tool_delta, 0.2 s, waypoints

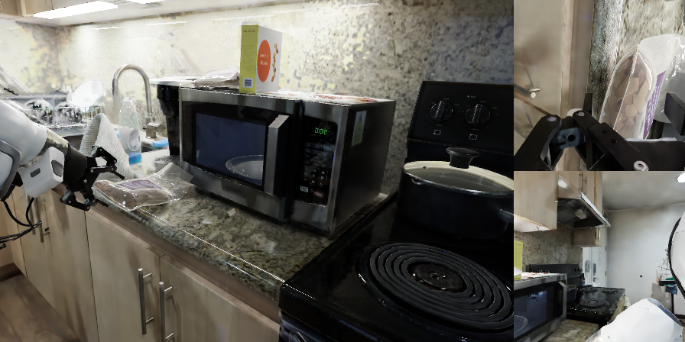R -331 286 720, 38 65 66, 32 -76 56, 70. Camera 336, 1 29 96, 100 -5 0

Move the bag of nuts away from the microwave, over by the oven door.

R500495505501499500518
